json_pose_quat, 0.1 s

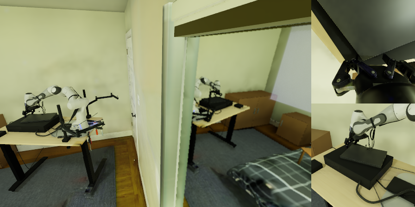R 812 -120 89, 28 3 -96, 21 97 9, 84. Camera -1005 1660 999, 3 -93 -37, -100 -3 0
{"arm": {"position": [0.812, -0.120, 0.089], "rotation": [0.140, 0.110, 0.984, 0.030], "gripper": 0.084}}

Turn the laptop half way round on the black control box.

{"arm": {"position": [0.817, -0.119, 0.087], "rotation": [0.141, 0.064, 0.987, 0.053]}}
